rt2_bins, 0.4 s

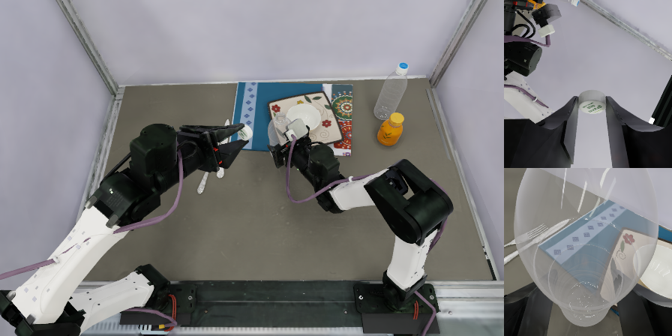R 408 -25 131, 82 57 -5, 57 -82 10, 61. L 246 70 391, 74 -59 -30, 48 17 86, 29. Camera -162 10 959, 50 5 -86, 1 -100 -5

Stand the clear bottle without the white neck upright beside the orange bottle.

0 134 103 182 86 53 115 94 128 128 128 128 128 128 203
